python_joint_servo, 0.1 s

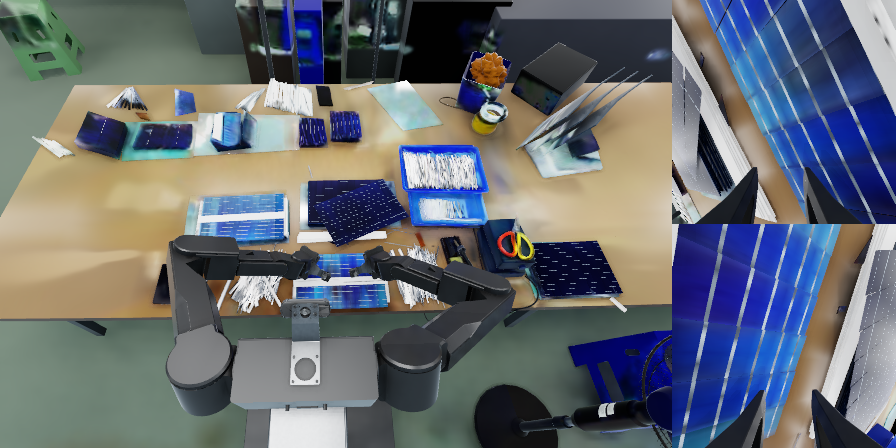R joints -52 48 86 -98 4 23 32, 453 -186 34, 60 26 -76, 70 29 65, 29. L joints 68 -23 -110 92 8 -11 -39, 452 9 32, 54 -36 -76, -63 43 -65, 29. Camera -132 -44 1197, 53 -2 -85, -2 -100 1
right.servo_j([-0.902, 0.840, 1.497, -1.708, 0.067, 0.393, 0.557])
right.gripper.move(0.029)
left.servo_j([1.182, -0.400, -1.928, 1.599, 0.147, -0.197, -0.688])
left.gripper.move(0.029)

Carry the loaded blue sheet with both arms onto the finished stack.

right.servo_j([-0.879, 0.839, 1.494, -1.686, 0.086, 0.393, 0.547])
right.gripper.move(0.030)
left.servo_j([1.164, -0.383, -1.933, 1.577, 0.138, -0.190, -0.682])
left.gripper.move(0.030)
